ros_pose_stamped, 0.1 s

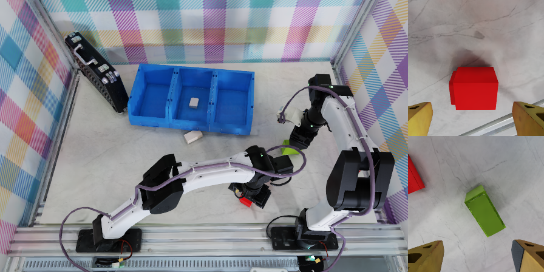R 297 -307 135, 10 10 -99, 88 -48 4, 59. L 125 -136 54, 0 1 -100, -55 -84 -1, 68. Camera -165 -12 950, 50 1 -87, -1 -100 -2
right_pose: {position: {x: 0.2968, y: -0.3073, z: 0.1346}, orientation: {x: -0.857, y: -0.511, z: -0.069, w: 0.018}}
right_gripper: {position: 0.0588}
left_pose: {position: {x: 0.1254, y: -0.1355, z: 0.0538}, orientation: {x: -0.959, y: 0.285, z: 0.003, w: 0.004}}
left_gripper: {position: 0.0680}

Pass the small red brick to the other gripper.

right_pose: {position: {x: 0.2893, y: -0.2997, z: 0.1413}, orientation: {x: -0.861, y: -0.501, z: -0.076, w: 0.039}}
right_gripper: {position: 0.0585}
left_pose: {position: {x: 0.1260, y: -0.1368, z: 0.0553}, orientation: {x: -0.959, y: 0.283, z: 0.002, w: 0.000}}
left_gripper: {position: 0.0672}
